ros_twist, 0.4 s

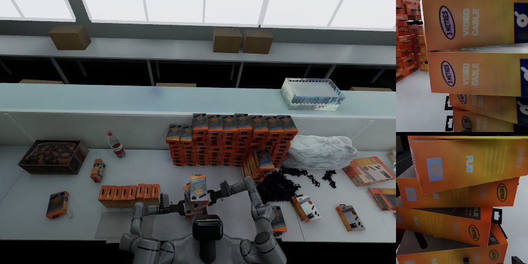R 352 -41 122, -5 81 -58, 100 6 0, 66. L 300 80 115, 17 -91 -39, -98 -18 -1, 66. Camera -101 65 1353, 65 -4 -76, -4 -100 3

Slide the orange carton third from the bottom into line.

right_twist: {linear: {x: -0.001, y: 0.000, z: 0.001}, angular: {x: -0.01, y: 0.00, z: -0.01}}
right_gripper: {position: 0.066}
left_twist: {linear: {x: 0.000, y: -0.002, z: 0.001}, angular: {x: 0.00, y: 0.01, z: 0.00}}
left_gripper: {position: 0.066}
